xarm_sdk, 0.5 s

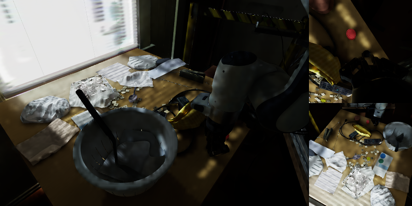R 376 61 16, -3 -2 -100, -43 90 -1, 29. Camera 466 484 534, 20 -74 -64, -96 -28 2
arm.set_servo_cartesian([376.3, 61.3, 16.3, -179.5, -1.9, -154.5])
arm.set_gripper_position(280)

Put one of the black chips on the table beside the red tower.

arm.set_servo_cartesian([376.2, 63.2, 15.4, -179.6, -1.2, -154.8])
arm.set_gripper_position(4)
